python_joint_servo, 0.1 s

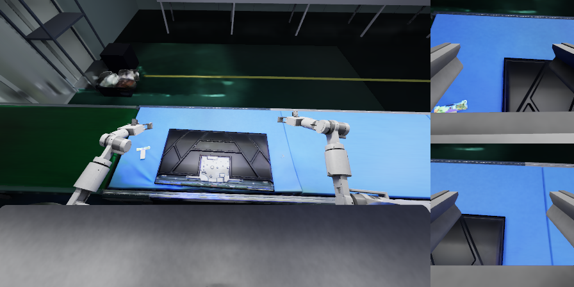R joints 107 -84 -64 -81 12 54 -9, 736 -459 395, 72 -1 -69, 0 -100 1, 74. L joints 77 96 -96 -82 10 43 -18, 709 457 369, 77 -4 -64, -2 -100 3, 74. Torso joints 352. Base. Camera 108 -1 1128, 51 0 -86, 0 -100 0
right.servo_j([1.862, -1.463, -1.125, -1.419, 0.216, 0.943, -0.152])
right.gripper.move(0.074)
left.servo_j([1.349, 1.674, -1.683, -1.430, 0.183, 0.750, -0.309])
left.gripper.move(0.074)
torso.move(0.352)
base.move(0.000, 0.000, 0.000)

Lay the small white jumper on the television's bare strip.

base.move(0.006, -0.008, 0.000)
